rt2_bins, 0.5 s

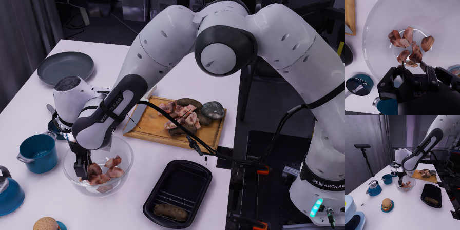R 684 -4 49, 1 0 -100, -20 98 -1, 59. Camera 260 712 970, 15 -74 -66, -98 -20 0

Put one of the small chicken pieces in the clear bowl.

0 122 118 186 129 129 125 87
